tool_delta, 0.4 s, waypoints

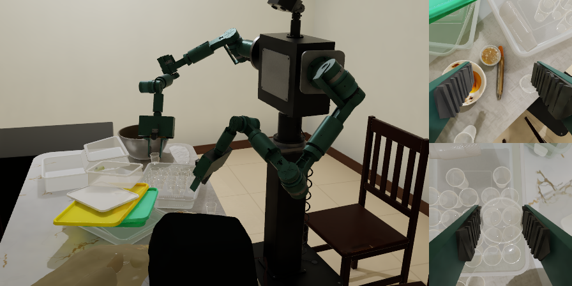R -256 739 1884, -5 90 -43, -99 0 12, 41. L -57 735 1578, -43 87 25, 51 0 86, 62. Camera 888, 0 34 94, 100 0 0

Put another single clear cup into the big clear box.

R593439583489500522499 L369421469496506509499
